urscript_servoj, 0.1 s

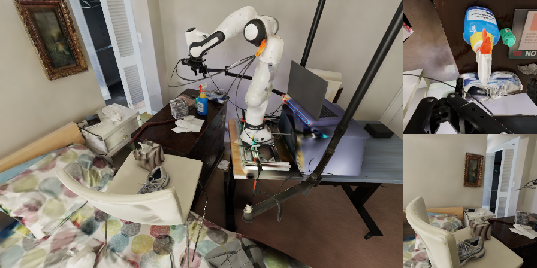R joints -30 -6 -9 -124 -20 119 97, 361 -380 337, -17 -22 -96, 82 -58 -1, 74. Camera 285 1052 902, 4 -79 -62, -100 -5 0
servoj([-0.5314, -0.1010, -0.1607, -2.1712, -0.3433, 2.0730, 1.6851])
rq_move(30)

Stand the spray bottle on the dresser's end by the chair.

servoj([-0.5381, -0.0459, -0.1616, -2.1090, -0.3701, 2.0539, 1.7409])
rq_move(31)
